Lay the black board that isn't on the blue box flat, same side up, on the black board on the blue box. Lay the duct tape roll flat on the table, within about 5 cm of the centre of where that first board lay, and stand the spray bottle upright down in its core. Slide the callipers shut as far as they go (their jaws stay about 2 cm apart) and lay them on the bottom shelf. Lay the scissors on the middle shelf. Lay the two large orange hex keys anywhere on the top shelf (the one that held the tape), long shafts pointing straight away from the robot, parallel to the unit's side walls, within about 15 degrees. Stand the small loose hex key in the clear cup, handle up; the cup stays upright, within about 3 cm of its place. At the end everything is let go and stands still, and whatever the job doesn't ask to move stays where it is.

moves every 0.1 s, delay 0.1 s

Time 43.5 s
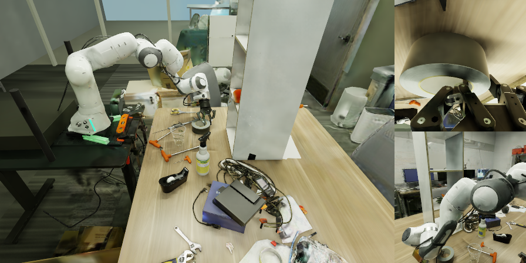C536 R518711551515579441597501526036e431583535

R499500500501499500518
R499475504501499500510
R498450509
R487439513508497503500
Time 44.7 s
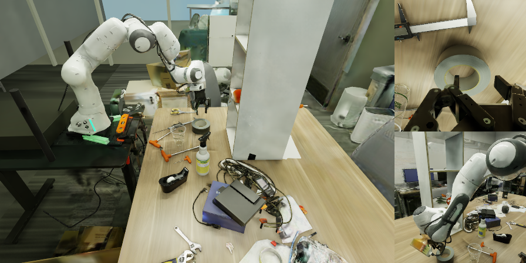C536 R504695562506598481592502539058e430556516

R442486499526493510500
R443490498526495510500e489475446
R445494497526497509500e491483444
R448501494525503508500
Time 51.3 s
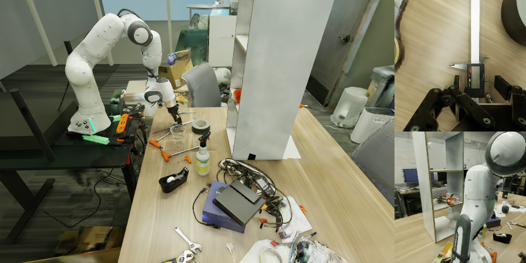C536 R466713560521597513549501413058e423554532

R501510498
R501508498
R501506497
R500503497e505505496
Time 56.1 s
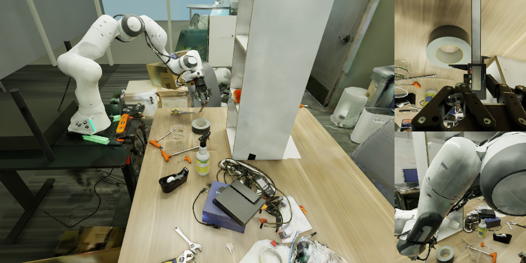C536 R513678569525581447592497538030e407560557

R548483499481477489490
R549483500482475489490
R547483500484476489490
R543483500486478490490
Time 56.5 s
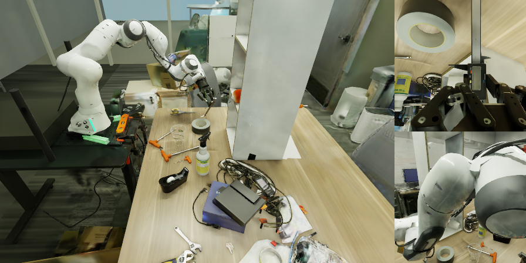C536 R526678568545568443580498561030e407568561

R537483501488482491490
R527482502491487493490
R523481503492489493490
R521480504493490494490
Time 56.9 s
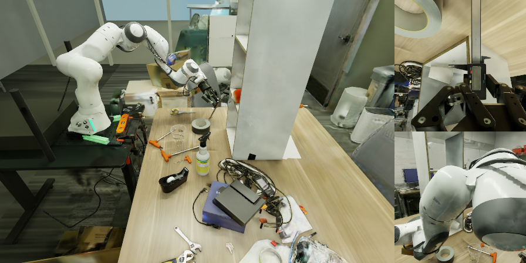C536 R533679567556562446570499571030e407572562

R520480504494490494490
R520481504494491494490
R519481503494491494490
R518482503494492494490
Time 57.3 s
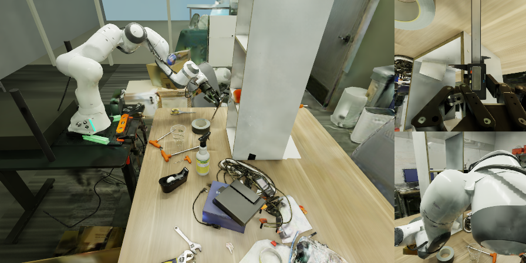C536 R537678567562560448564500577030e407574562

R518482503494492494490
R515482504495493494490
R513481504496495495490
R510481505497497495490
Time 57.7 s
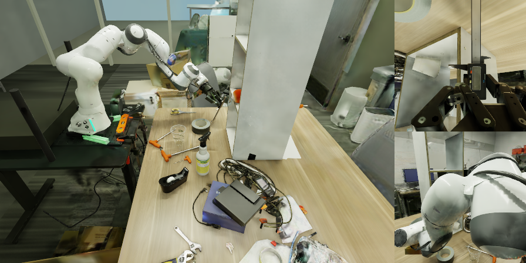C536 R539678567565558450561501580030e407575562

R509481505497498495490
R508481505497498495490
R508481504497498495490
R506483503498498496490
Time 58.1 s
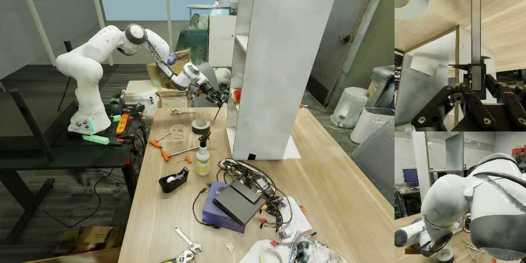C536 R540677567566556451559501581030e407575563

R504489502499499497490
R501495500
hold
R499501498
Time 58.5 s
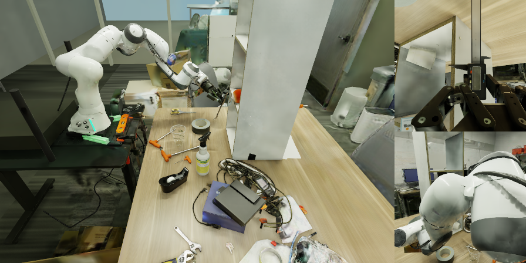C536 R542673568569553451558501582030e406575563

R499501498
R499501498
R499501498
R499501498
R499501498
hold
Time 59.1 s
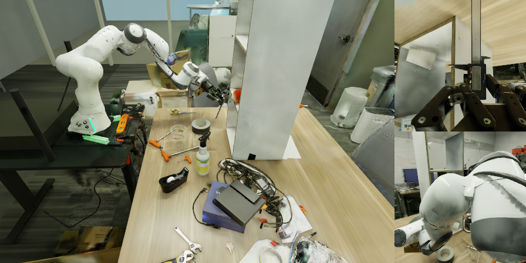C536 R542673568569553451558500581030e406575563

hold
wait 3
R497509503
R495518505
R492528507
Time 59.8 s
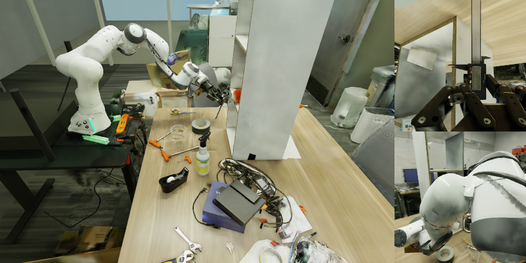C536 R542674568569553450558500581030e406576563

R490536509
R490540511
R492541513
R491544514
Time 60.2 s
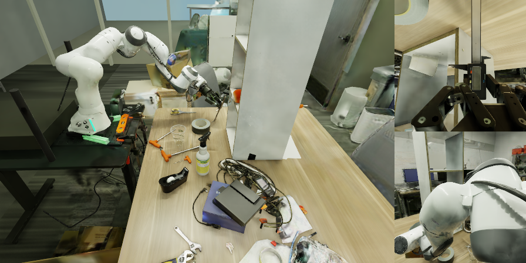C536 R539682568568554450558501581030e406579564

R490548515
R489549515
R490547515
R491542514
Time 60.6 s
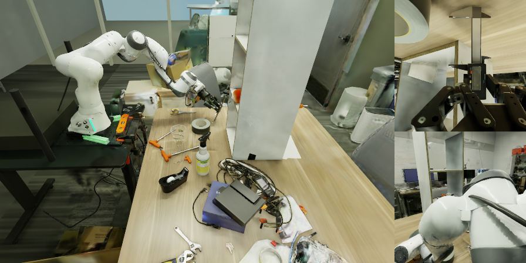C536 R537690570569553451557501582030e406586565

R493533512
R493529511
R494527510
R494526510502502501490
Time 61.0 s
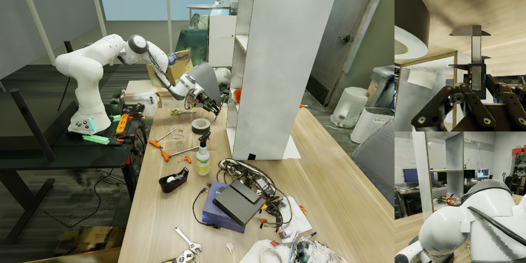C536 R535697571570552451557501582030e406591566

R493526509502502501490
R493526509502502501490
R493526509502502501490
R493526509502502501490
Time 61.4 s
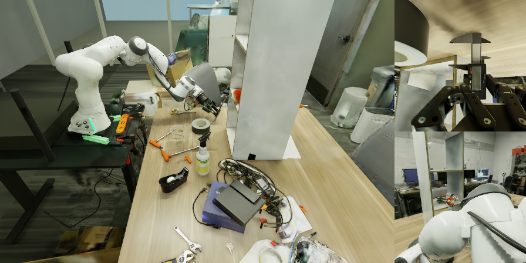C536 R535700572570552451557501582030e406593566

R494523508502502501490e506514495
R495520507502502501490e506511495
R496518507
R497516506
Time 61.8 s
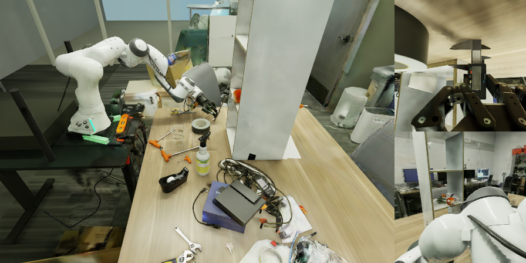C536 R534702573570552450558501581030e406595565

R497515506
R497514506
R497512505
R498510504
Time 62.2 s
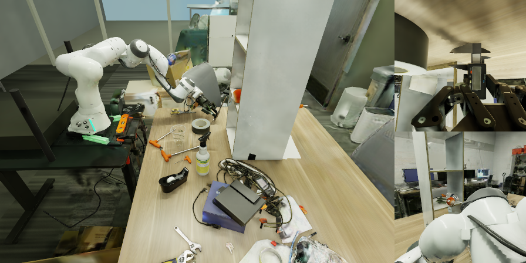C536 R534703573569552450559500581030e407595565

R498510504
R498510503
R498510503
R497510503
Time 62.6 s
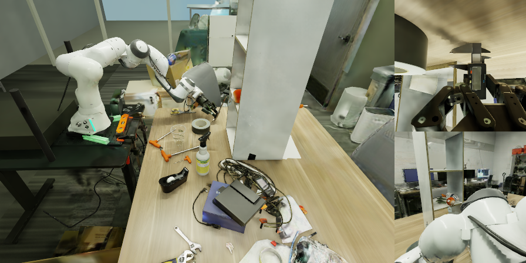C536 R534703573569552449559500581030e407596565

R497510503
R494486500501499500490
R491463497500498499490
R482444487498497498490
R474424475496497496490
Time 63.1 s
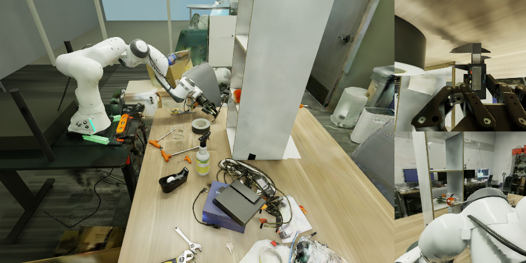C536 R534701574571551452557499582030e405592566

R474433474496499497490
R468436460498499499490
R465441448499499501490
R470454453
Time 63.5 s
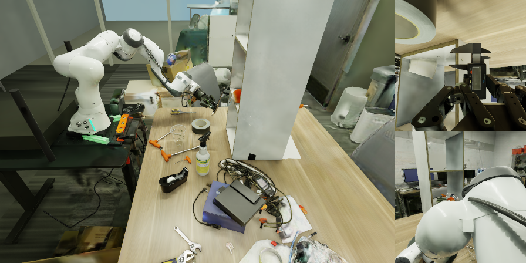C536 R531686570575547453553499585030e399583570

R475468448502501505490
R480482448505501508490
R485490445506501510490
R489489454505501508490
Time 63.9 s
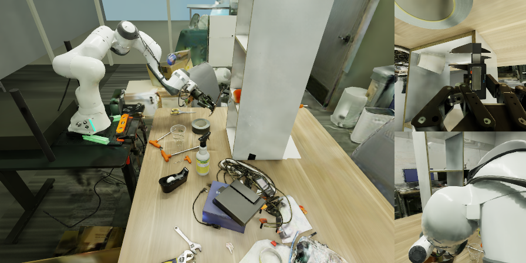C536 R526682556573551455552501586030e395575570

R495497458506501509490
R499503462507501510490
R502509461508501511490
R502506467506501510490
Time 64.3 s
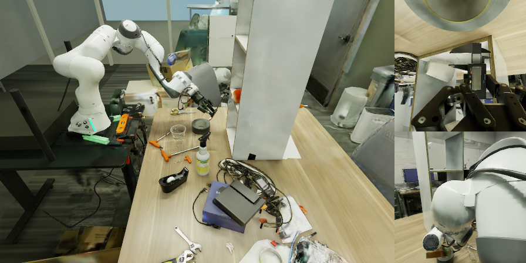C536 R526685546569559458552500585030e400573567

R508507468506498510490
R515506472506495510490
R521508471506493510490
R520503476504494508490
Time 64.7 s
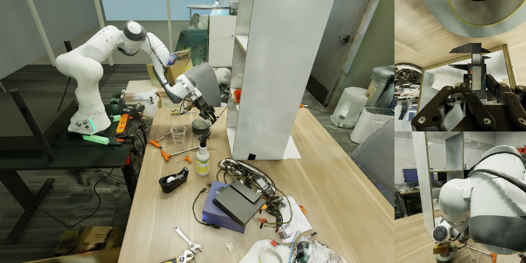C536 R528692537563568462551500586030e409574561

R528500477503491506490
R535498481502487505490
R542497482502484504490
R535497486501487503490
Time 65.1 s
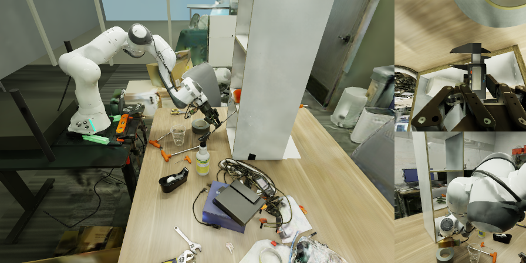C536 R537696529561574471543500590030e420576550

R539494488500485500490
R543491493498481499490e521522473
R543490498497481498490
R548495499497485497490
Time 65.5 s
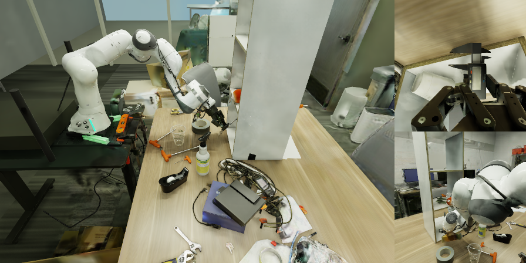C536 R545696526562575480533499595030e427579541

R551501499498490498490
R549505500498494498490
R544509498499496498490e520522450
R539511495498497498490e514529462
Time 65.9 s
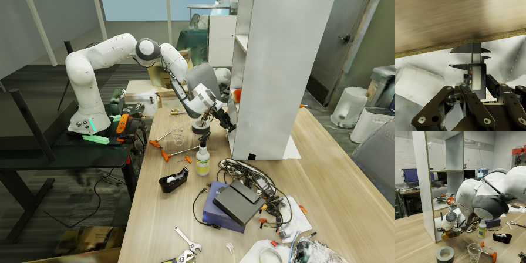C536 R557700527565575485524499597030e434584528

R531519495498498498490
R523527497497498499490
R516524500497498500490
R511524501498498500490
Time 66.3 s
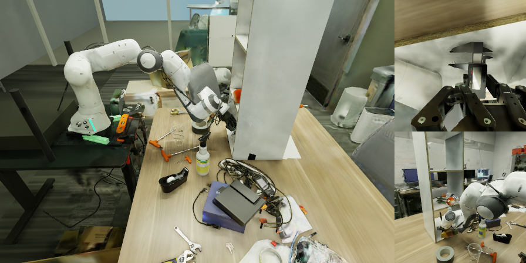C536 R565703525566574485524498597030e438591518

R508523501
R507522500
R506520500497498501490
R504518500497498501490
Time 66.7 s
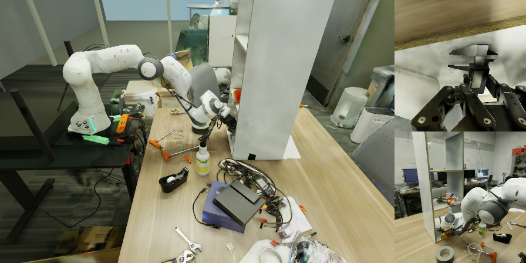C536 R568708524566573486524498597030e438599514

R501515501497498501490
R499513501497498500490
R497512501497498500490
R496511501497499500490
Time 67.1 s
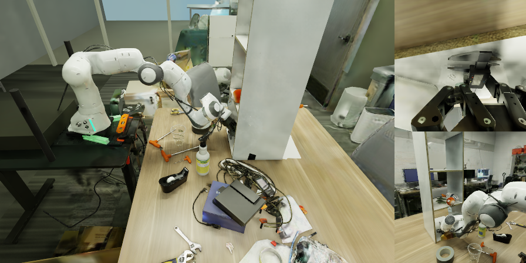C536 R569711524566574486523498597030e438603512

R496510501
R496509501
R495509501
R495509501
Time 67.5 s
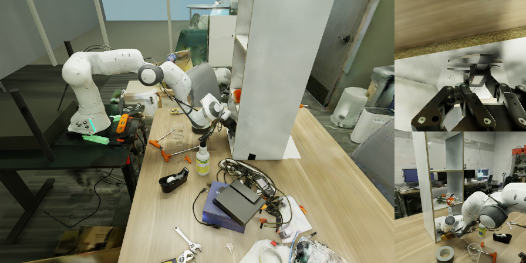C536 R569712524567573486523498597030e438604512

R495509501
R495509501
R495509501
R495509500
R495509500
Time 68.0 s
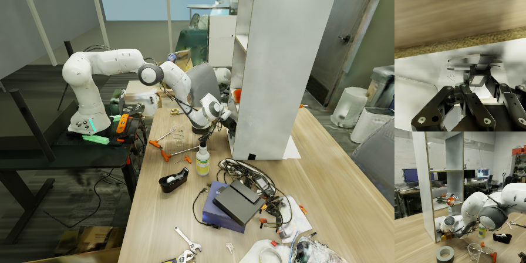C536 R569712524567573485523499597030e437604513

R495509500
R495509500
R495509500
R498504501500499502516
R500499501500499502516
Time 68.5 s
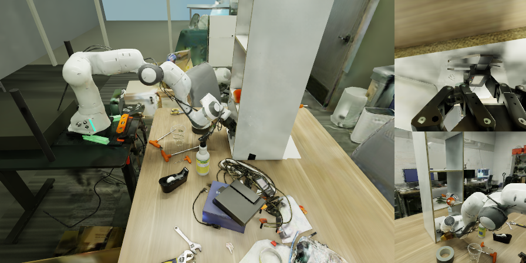C536 R569712524567573485523499597030e437604513

R500499501500499502516
R501498500499499501510
R491484500
R480471501
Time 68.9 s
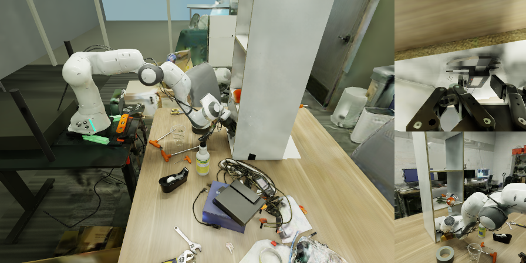C536 R569712525567573485523499597046e437603515

R465468500
R453468497
R444470493498502503500
R451475490498504503500
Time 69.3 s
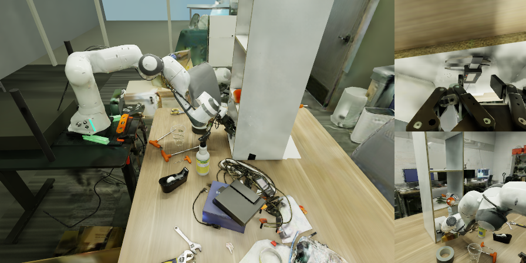C536 R561707528568572489518498598046e435597526

R453464491499505504500
R455455494500505504500
R467439496501504506500
R476437494502504508500e501394464
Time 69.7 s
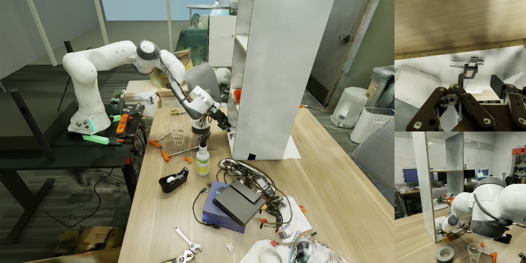C536 R552700528567573486519501598046e429591538

R487434499503502507500e505390442
R485427500504498510500e501386417
R482437502503495510500
R472432500502492513500
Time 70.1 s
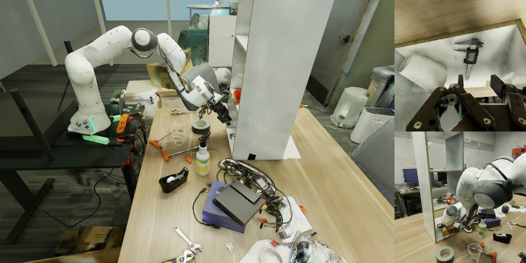C536 R552683527563577485523499597046e431567526

R456446496500491515500
R443458493499489517500
R434467489499488517500
R441478491499490513500
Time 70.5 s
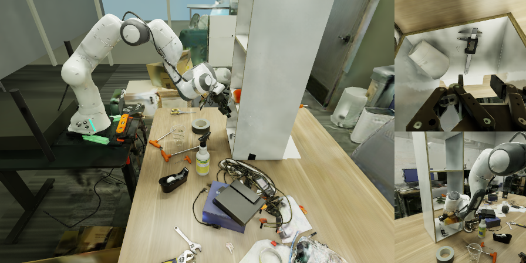C536 R546671523554583490518500598046e428551508

R440485489499490512500
R439491487498490512500
R435494485498489513500
R445493487498491510500
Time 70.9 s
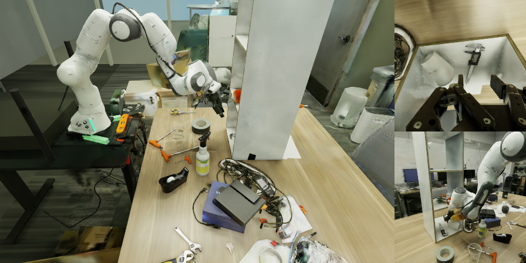C536 R536669519548588494512500599046e424543499

R445494485498491509500
R443496484498490509500
R439498484498490510500
R448496487498491508500
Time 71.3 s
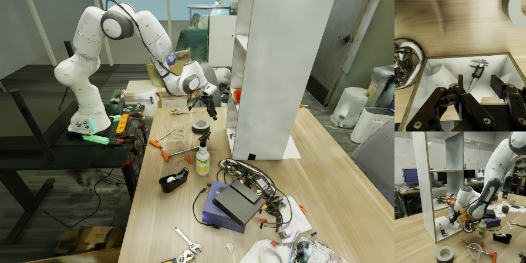C536 R526671513541591497505501600046e420539492

R447497486498491508500
R446499485498490509500
R442501483498489510500
R450499487497490508500
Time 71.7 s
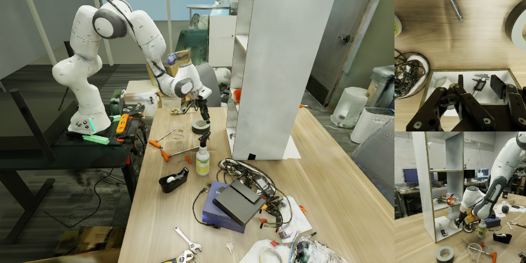C536 R515673508534594500499501600046e417536485

R449500485497489508500
R447502485497488509500
R444504484497487510500
R452501487497489508500e479483493
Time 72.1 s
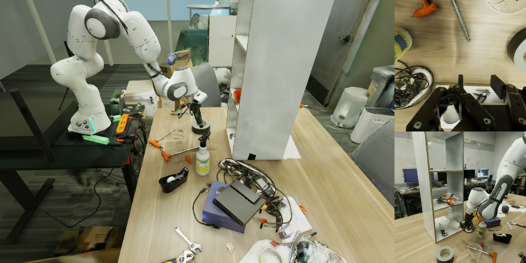C536 R503677501526597502491501600046e413534479

R452504486497488508500
R450506486497486509500
R446509485497485510500
R455505488497487508500
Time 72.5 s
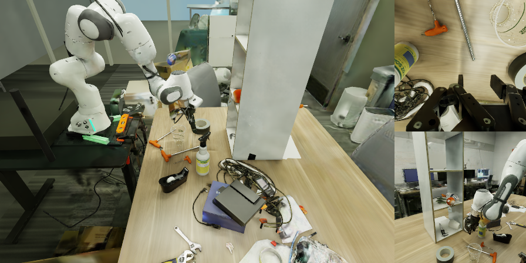C536 R493682496519598503482501598046e411534474

R456509488497485508500
R459512491497484509500
R461514492497483509500
R466513495498485508500
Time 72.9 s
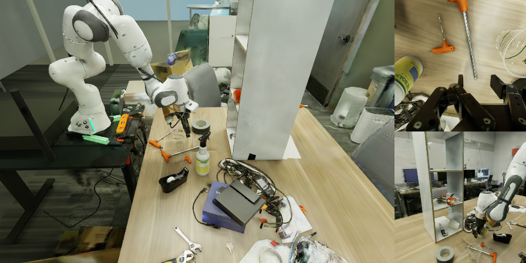C536 R484686490511599502471502596046e409534470

R472514498498486507500
R477513500499487506500
R481511501498487505500
R484510500498488504500
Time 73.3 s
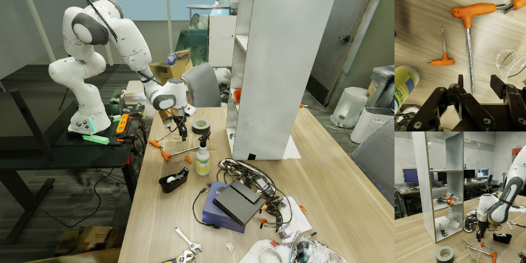C536 R479690489505600502464500593046e409536468

R487508499498489504500
R489507497498489503500
R490507497498490503500
R490507496498490503500
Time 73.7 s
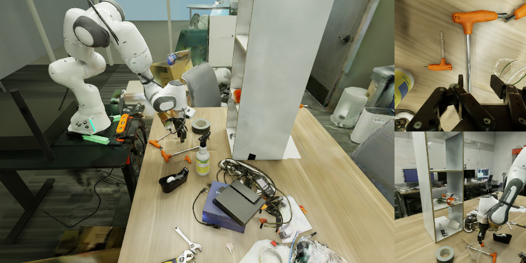C536 R476693489502600501458500591046e411538467

R491506497498491503500
R492504498499492502500
R493501499499493501500
R494499499499494501500
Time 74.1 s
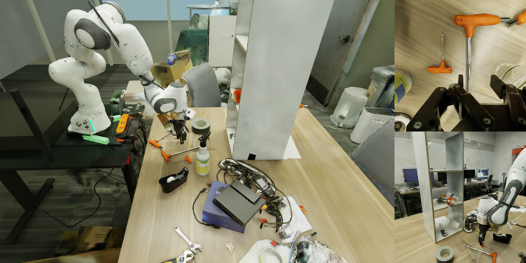C536 R476695488500600501455499589046e412539466

R494498499498494501500
R494498499498495501500
R494498500499496500500
R495497500499497500500
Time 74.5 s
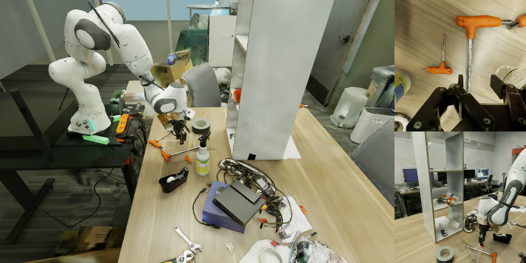C536 R475696488500600500452500588046e412539466

R495497500
R496497500
R496497500
R497497500
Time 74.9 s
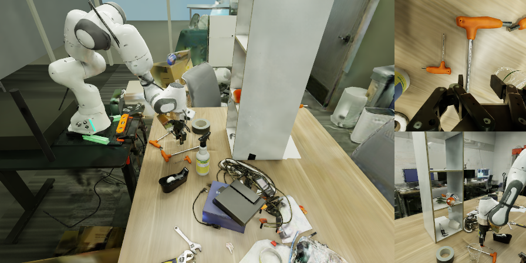C536 R475696488500600500450500587046e412539466

R498496499
R499496499
R500497499
hold
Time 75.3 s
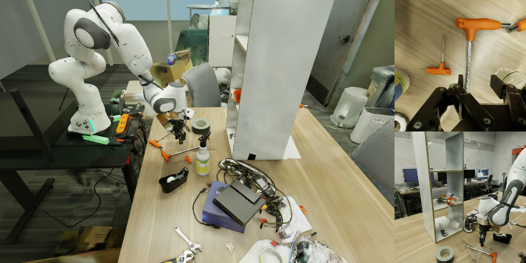C536 R474695488499600500450500587046e411538467

hold
hold
hold
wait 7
R495515497501500500486
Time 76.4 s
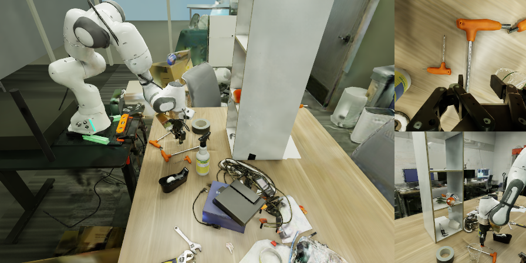C536 R474695488500600499450500587046e411538467

R489528493501500500486
R488532493501500500489
R487538494
R489537497
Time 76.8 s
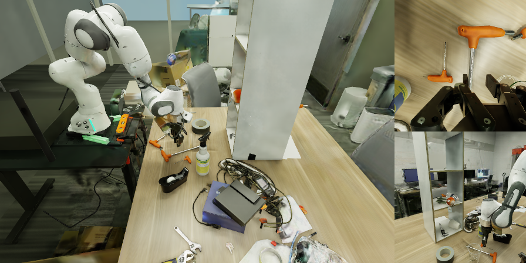C536 R470699485499600499451500587032e412540466

R492534497500498499500
R496530497
R501522498
R505520500
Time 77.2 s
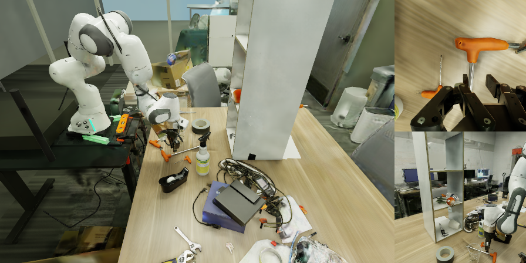C536 R465707483499600500450499587032e416545465

R508518501
R508518501
R507519501
R507516501
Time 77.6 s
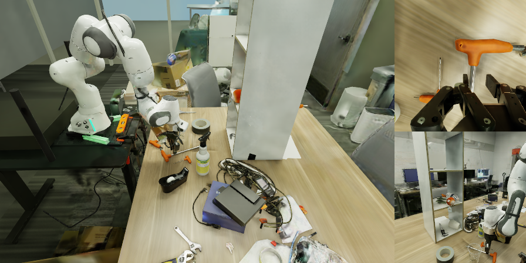C536 R465711483499600500450500587032e418547465

R506516501
R506516501
R506517500
R506515501
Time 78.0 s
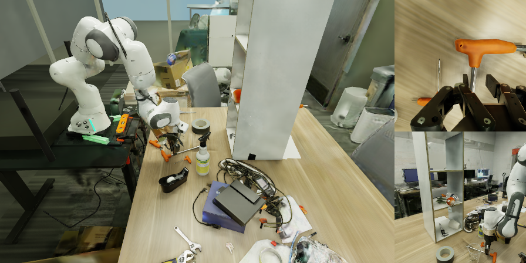C536 R466713483499600500450500587032e420549466

R506512501
R506510501
R506508500
R506507500
